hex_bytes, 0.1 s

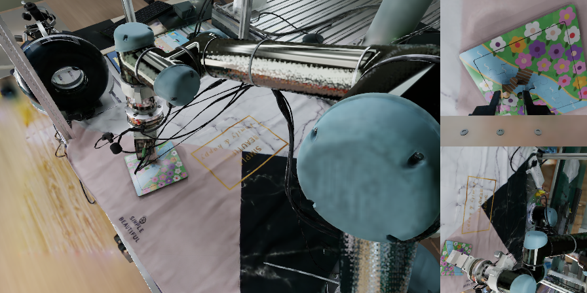R -184 666 469, -7 100 -5, 7 -5 -100, 28. Camera 696, 2 80 60, 100 -3 0

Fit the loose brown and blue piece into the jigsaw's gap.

7EB8188047FC7F375FCCB
